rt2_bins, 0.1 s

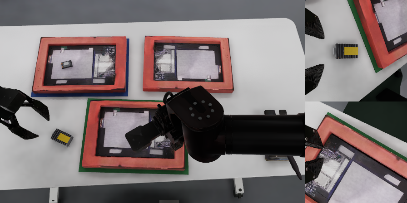R 377 -74 54, -1 -1 -100, 86 51 -2, 21. L 420 320 41, -20 -42 -88, -90 44 0, 53. Camera 161 -5 859, 39 -2 -92, -1 -100 2

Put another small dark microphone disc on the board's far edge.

0 139 109 126 128 128 127 197 128 128 128 128 128 128 110
